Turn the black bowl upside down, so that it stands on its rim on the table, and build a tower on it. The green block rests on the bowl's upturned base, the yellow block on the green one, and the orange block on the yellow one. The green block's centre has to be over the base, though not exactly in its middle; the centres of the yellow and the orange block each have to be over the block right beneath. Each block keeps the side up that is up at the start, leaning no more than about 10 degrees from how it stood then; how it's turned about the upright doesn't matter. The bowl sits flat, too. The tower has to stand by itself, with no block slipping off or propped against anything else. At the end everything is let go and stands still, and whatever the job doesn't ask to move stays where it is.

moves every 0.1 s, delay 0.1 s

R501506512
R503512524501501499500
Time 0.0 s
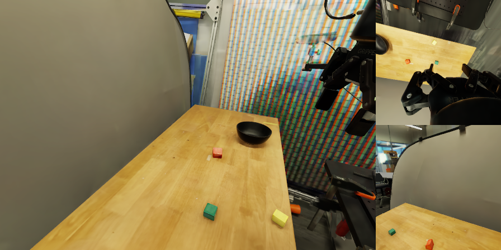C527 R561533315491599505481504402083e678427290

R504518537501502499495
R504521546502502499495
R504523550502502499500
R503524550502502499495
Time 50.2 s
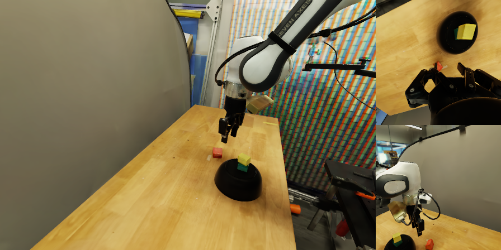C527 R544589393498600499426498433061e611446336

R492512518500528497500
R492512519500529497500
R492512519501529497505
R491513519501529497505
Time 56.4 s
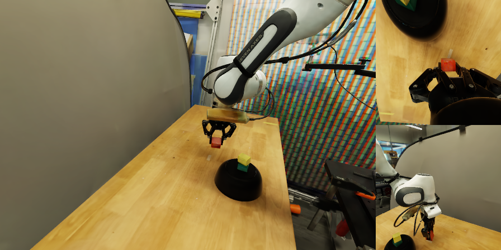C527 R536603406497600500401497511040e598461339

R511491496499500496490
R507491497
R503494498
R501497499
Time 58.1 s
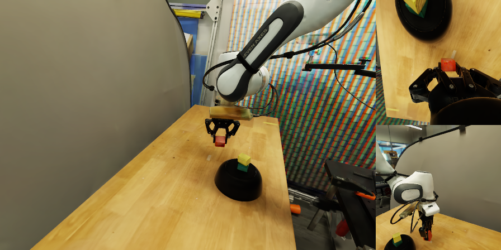C527 R539598404501600500401501511040e600456335

R521454447
R524456444
R526461446
R523473462
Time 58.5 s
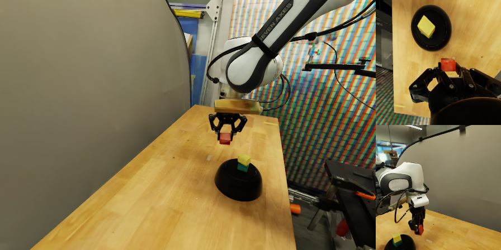C527 R543586388502600499401502511040e606446327

R522477463
R521480462
R521480458
R516483466501500503490
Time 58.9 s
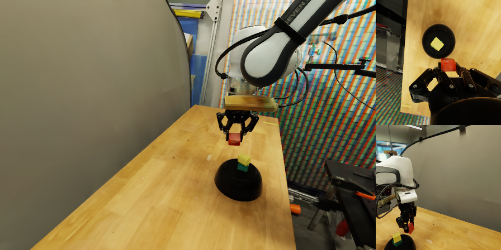C527 R547582380503600498401503511040e612440322

R514490468502500503490
R513496472502500503490
R513501475502500503490
R511502477501500503490
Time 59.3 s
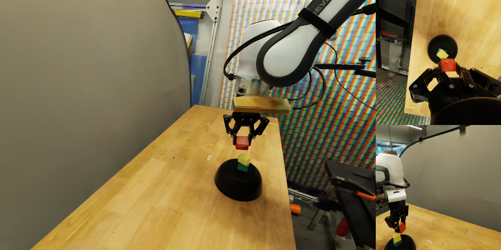C527 R550581371503600498401503511040e616436319

R508500483501500503490
R505501490501500503490
R502502494501500503490
R500504497501500503490
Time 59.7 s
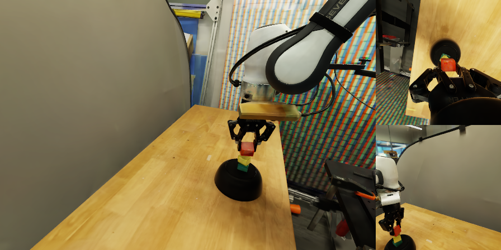C527 R553583367503600498401504511040e617435318

R499505497501500504490
R498508498501500504490
R497510498501500503490
R496509498501500503490
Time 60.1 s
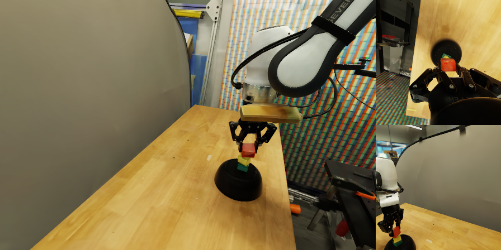C527 R554585367503600499401503511040e616436318

R495507498501500503490
R495505498500500503490
R495503498500500503490
R495502498500500503490
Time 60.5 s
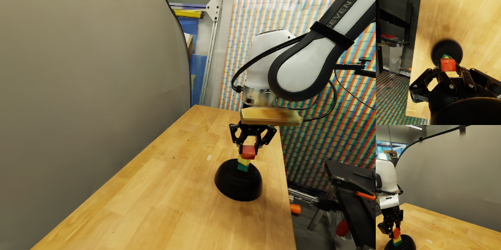C527 R554586367503600499401503511040e615436318

R495502499500500503490
R496502498500500503490
R498502499
hold
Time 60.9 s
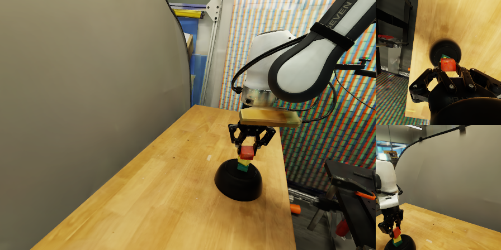C527 R552586366501600500401501511040e615436318

hold
hold
hold
hold
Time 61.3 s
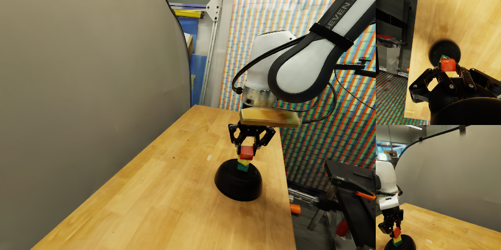C527 R552586367500600499401500511040e615436318

hold
R501500499500500500525
R501500499500500500525
R501500499500500500525
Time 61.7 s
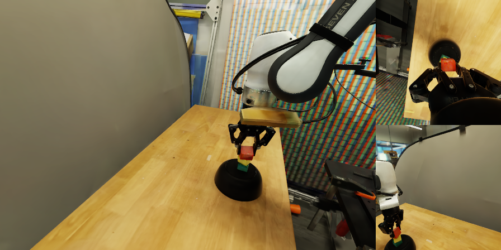C527 R553587367500600499401500510046e615436318

R500499500500500500520
R498498501500500500511
R497498501
R497498501
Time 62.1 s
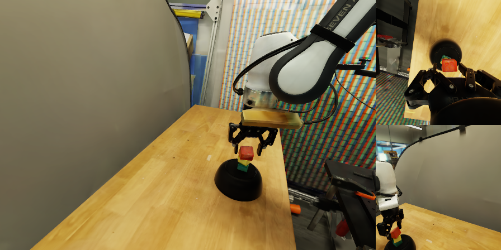C527 R553587366501600499401501510066e615436318

R497498501
R497498501
R498498501
hold
hold
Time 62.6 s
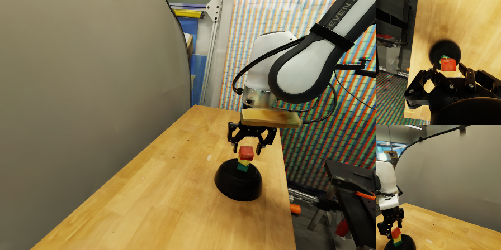C527 R552586367500600500401500510066e615436318

hold
R501489499500500500508
R501478499500500500508
R502457499500500500515
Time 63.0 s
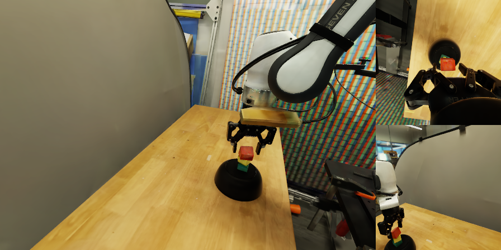C527 R552585367499600500401499510074e617435318

R504440498500500499508
R506434498500501498507
R507436498
R508456497
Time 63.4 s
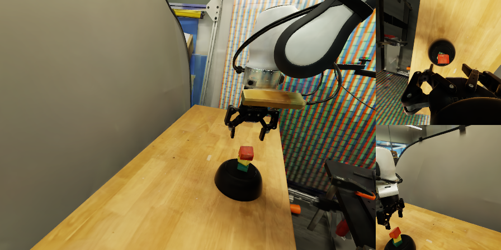C527 R550569367498600499400498510083e625431316

R509476498
R510492498501501497500
R510500498501501497500
R510502499501501497500
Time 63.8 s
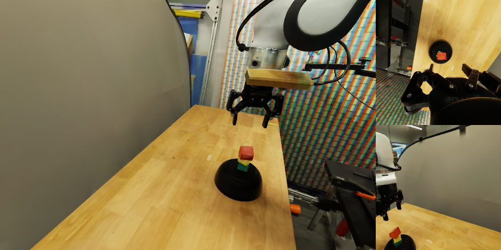C527 R550563367497600498401498510083e631428314

R509502499501501497500
R507501499
R504499499
R502498499
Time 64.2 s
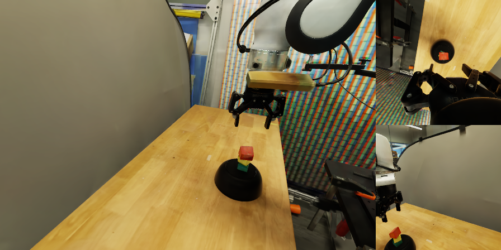C527 R552564367500600499401500511083e631428314

R501498500
R501498500
hold
hold
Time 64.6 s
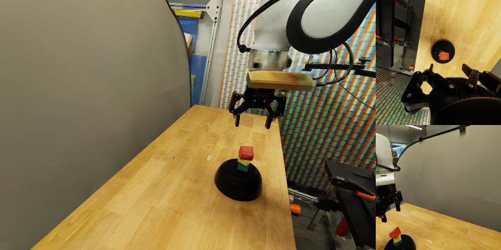C527 R553563367500600499401500511083e632428314

hold
hold
hold
hold
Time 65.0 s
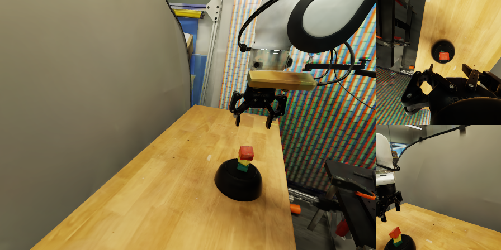C527 R553563367500600499401500511083e632428314

hold
hold
hold
hold
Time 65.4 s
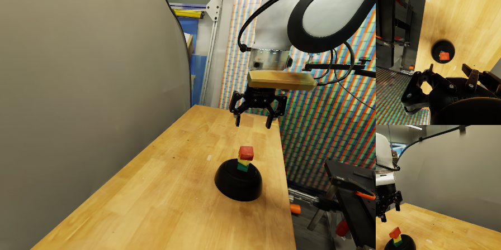C527 R553563367500600499401500511083e632428314

hold
hold
hold
hold
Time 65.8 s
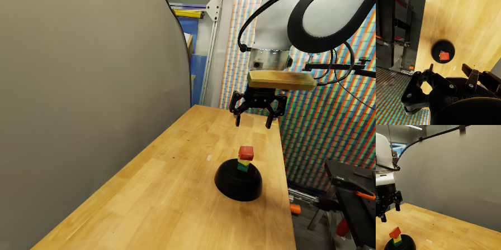C527 R553563367500600499401500511083e632428314

hold
hold
hold
hold
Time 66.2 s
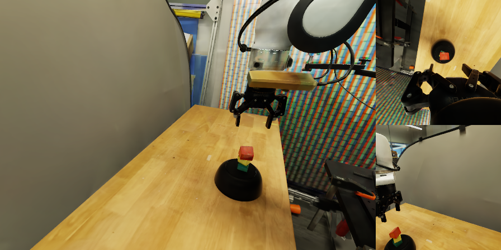C527 R553563367500600499401500511083e632428314

done
